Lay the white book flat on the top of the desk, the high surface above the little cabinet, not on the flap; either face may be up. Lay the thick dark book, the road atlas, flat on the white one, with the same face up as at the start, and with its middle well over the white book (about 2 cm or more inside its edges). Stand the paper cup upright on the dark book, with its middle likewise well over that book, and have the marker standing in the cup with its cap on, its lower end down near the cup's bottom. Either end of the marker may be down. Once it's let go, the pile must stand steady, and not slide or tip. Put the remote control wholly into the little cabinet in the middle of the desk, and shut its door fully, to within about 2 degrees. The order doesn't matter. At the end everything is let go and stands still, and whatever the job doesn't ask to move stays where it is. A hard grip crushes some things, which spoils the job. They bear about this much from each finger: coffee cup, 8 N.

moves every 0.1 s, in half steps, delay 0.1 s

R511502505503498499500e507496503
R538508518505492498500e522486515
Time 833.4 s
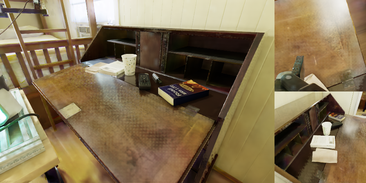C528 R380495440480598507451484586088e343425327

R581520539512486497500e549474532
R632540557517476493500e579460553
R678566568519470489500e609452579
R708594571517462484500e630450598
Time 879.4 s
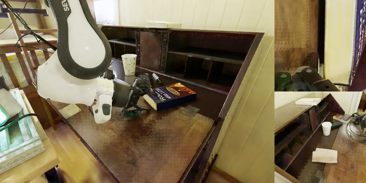C528 R515572358583541539537409519060e422435354

R496494503
R497494505
R497494505
R497494505
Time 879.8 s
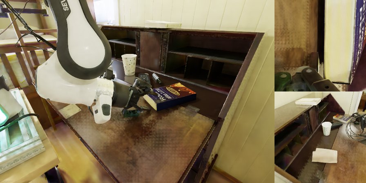C528 R515572359583541539537409518060e422435354

R496494503
R497494501
R496494498
R496496498
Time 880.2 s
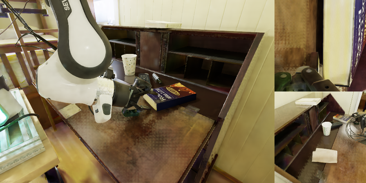C528 R515571359583541539537409518060e421435354

R496498500
R495500502
R495500502
R495500502
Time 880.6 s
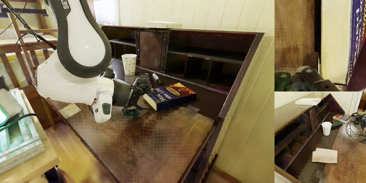C528 R515571359583541539537409518060e421435354

hold
hold
hold
hold
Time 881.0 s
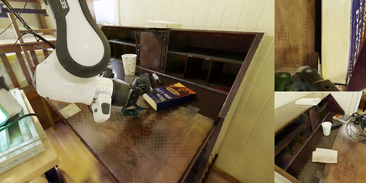C528 R514571359583541539537409518060e421435354

hold
R500508500
R500512500
R500518500
R500522500
R503526499
R503530499
R504534500
R506536501
R509536500
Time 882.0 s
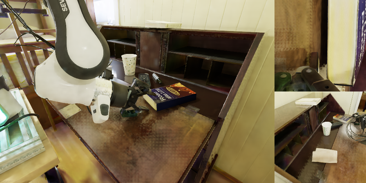C528 R513573359582541539538409517060e421435354

R500500500500500500500
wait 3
R505500503
R513502506
R518500509
R523502509
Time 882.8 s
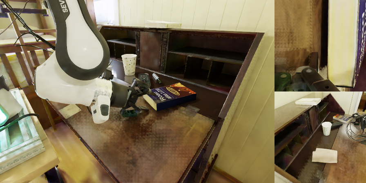C528 R514572360582541539537409518060e422435355

R523502507
R526502506
R529502505
R529504505
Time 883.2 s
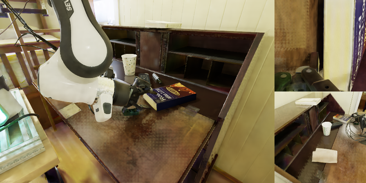C528 R515572361582541540537409518060e421435355

R523506502
R519508502
R515510501
R513510500
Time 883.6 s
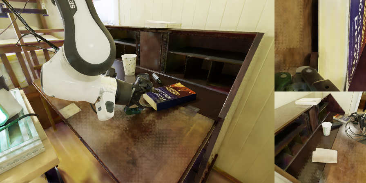C528 R516571361582541540537409518060e421435355

R513510500
R513510502
R511510501
R509510500
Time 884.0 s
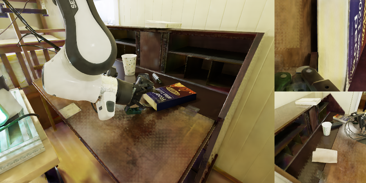C528 R517571361582542539538409518060e422436356

R507508499
R503506499
R499504497
R496504498
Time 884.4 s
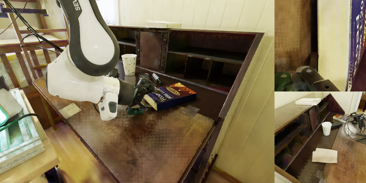C528 R518572362582541539538409517060e423436356

R496504498
R496504498
R496504498
R496504498
R496504498500500500460
R496504498500500500460
R496502498500500500460
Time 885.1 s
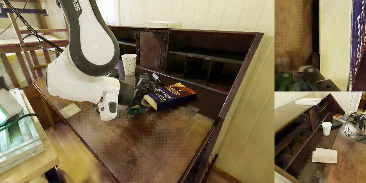C528 R518573361582542539538409517047e423437356

R502494501501500498460
R504488502502500496463
R504488502502500496464
R504488502502500496464
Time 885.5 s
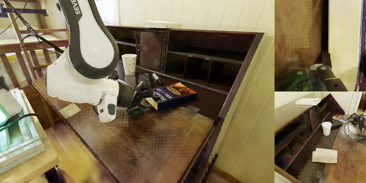C528 R517574361582543539539410517037e424437356

R504488502
R504488502
R504488500
R503490499
R511458501502500492490
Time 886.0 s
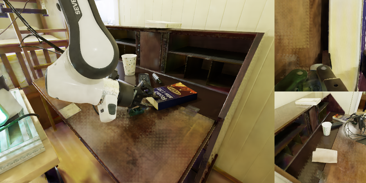C528 R518573361582542539538409517036e423437356

R516428503504500487490
R522400506507500481490
R522382506508500479466
R516374508510502478467
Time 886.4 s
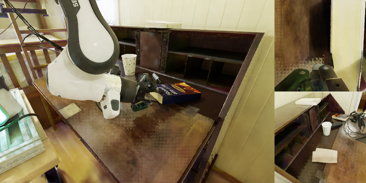C528 R523562362585533540530406515031e419434355

R511374510510502478469
R501406507510502485469
R491438505506500492469
R486468502506500496490
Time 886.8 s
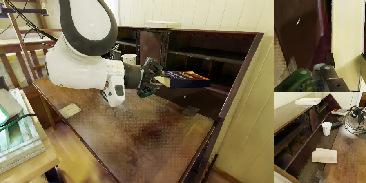C528 R526550363588525540522403512031e415430354

R484484501
R486490502
R488490501
R490488502
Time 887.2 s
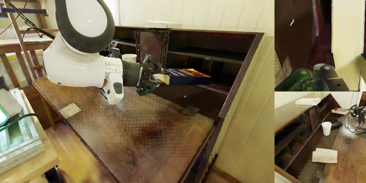C528 R525549363588525541522403511031e413429354

R494488499
R496490498
R498494499
hold
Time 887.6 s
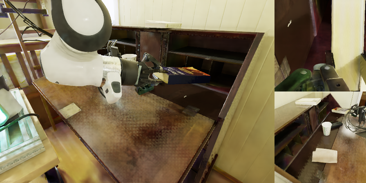C528 R524548363588524540522403509031e412428354

R498502504
R500504504
R500504504
R500504504
R500504504
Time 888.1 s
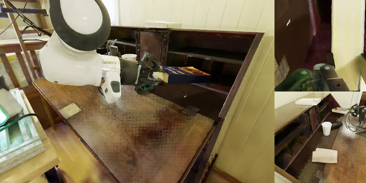C528 R524548363588524541522403510031e412428354

R501504503
R501504503
hold
hold
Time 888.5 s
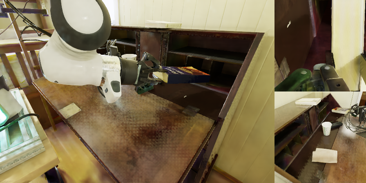C528 R524548363588524541522403510031e411428354

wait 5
R513456504500494500490
R523410509501488498490
R531364515502484496490
R530334516502484496490
R514326527502484496490
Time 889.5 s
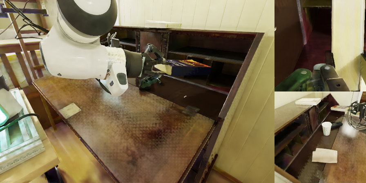C528 R527536366584522549519402510031e406425353

R497328534500484496490
R474340545499484497490
R457348553501484498490
R449366569501484498490
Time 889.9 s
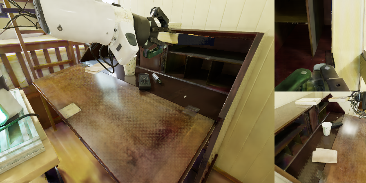C528 R527512372579519558516402510031e391420352

R444378580502484496490
R452410590502484496490
R462434593499486497490
R475456585498488499490
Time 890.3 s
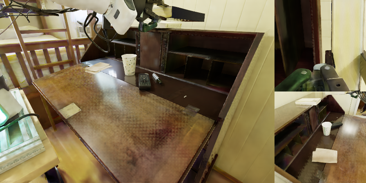C528 R522497385574515566513401509031e380417351

R485474586498490499490
R495482589498490499490
R505486591499492497490
R512486568
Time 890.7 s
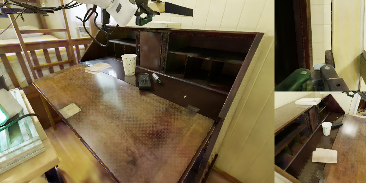C528 R518495399568515572511401510031e378417352

R522486570501498498490
R529490574501498498490
R532492586501496498490
R532496573
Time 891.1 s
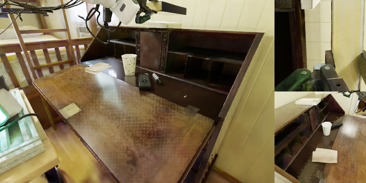C528 R517493410564514576510401509031e380417354

R534498578499498497490
R534498581500498496490
R536496591500498496490
R533496574
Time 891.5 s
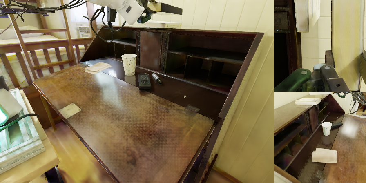C528 R519493423559513580509401509031e385418357

R536500577498500495490
R535504579498498495490
R537504580499498493490
R539520567
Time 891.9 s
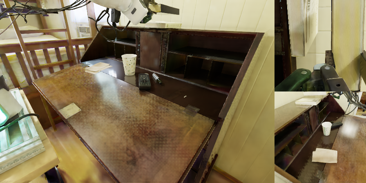C528 R519494433556512582508401509031e389419360

R540530550500504496490
R539536534500506496490
R536526522500506496490
R532520517500506496490
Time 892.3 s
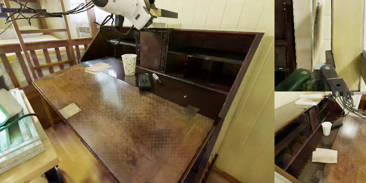C528 R522499439555513583508401510031e394421362

R530512516501506494490
R528510516501506494490
R526510515503506495490
R524510516503506495490
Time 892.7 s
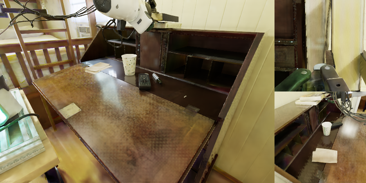C528 R523502440555513582508401510031e397422364

R524510514503506495490
R524514514500506496490
R523512513500506496490
R521512512500506496490
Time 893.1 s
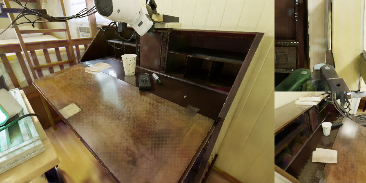C528 R524503441555512583508401509031e399423364

R518510509499506497490
R516510508
R516510508
R516510508
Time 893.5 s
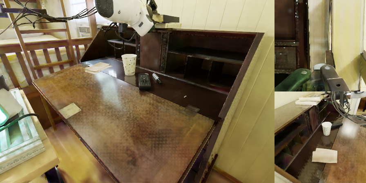C528 R524503441556511582507401508031e399423365

R515508505
R513508502
R510506498
R506506496
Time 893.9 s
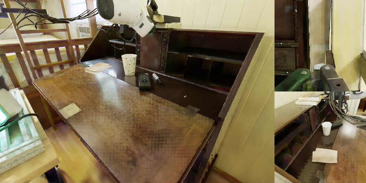C528 R526503443557510582506401508030e401424365

R503506495
R501506494
R501506494
R501506494
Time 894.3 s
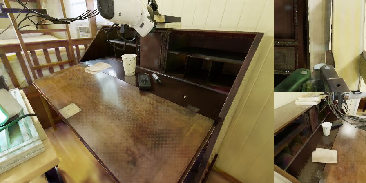C528 R526503443557510581506401508030e401424366

R499506493
R498506495
R498506495
R498506495
R498506495
R497506496
R497506496
R497506496500500500525
R497506496500500500525
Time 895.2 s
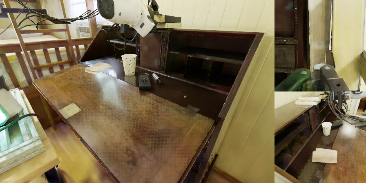C528 R527504442558511581506401509034e401424366

R497506496500500500525
R496498503501498498517
R495488506503496499508
R495480511
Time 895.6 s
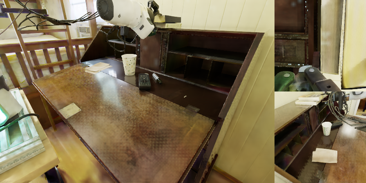C528 R527507441558513580507401511056e402424366

R495480511
R495480511
R496482509
R497484507
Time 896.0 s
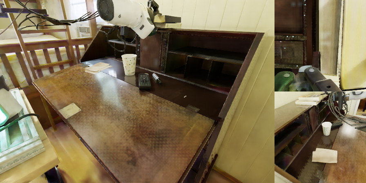C528 R527506441558511581507401509056e401424366

R496490505
R496494505
R496504518
R495512533
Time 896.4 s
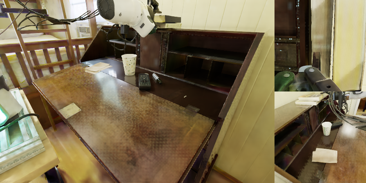C528 R526504442557511581506401509056e401424366

R502512543
R510510545
R519510538
R528514529499508502500
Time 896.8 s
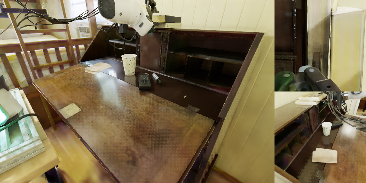C528 R524503448554510583505401509056e401424367

R533516523499508502500
R534516521499508502500
R536516522499508502500
R535518524499508502500
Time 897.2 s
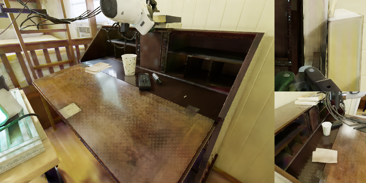C528 R526502451555510583505401509056e402425368

R535518524499508502500
R531518519499508502500
R528518516499506502500
R523520511499506502500
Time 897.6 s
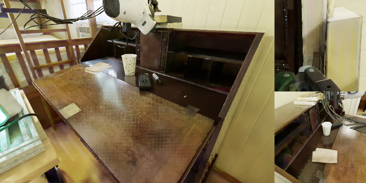C528 R527502452555510583505401509056e403425369

R522520510499506502500
R521520508499506502500
R521520508499506502500
R519520507499506502500
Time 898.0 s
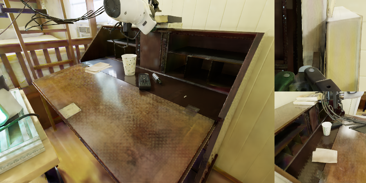C528 R528502453556510582505401509056e404426369

R513516506
R507510503
hold
R501496498
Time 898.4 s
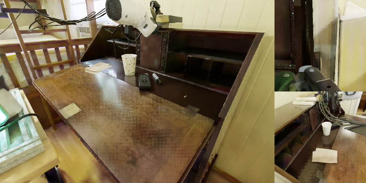C528 R530505454557511581507401509056e406427370

R499492497
R497492496
R497492496
R497492496
R497492496
R497492496
R497492496
R497492496
R497494496
R497494496
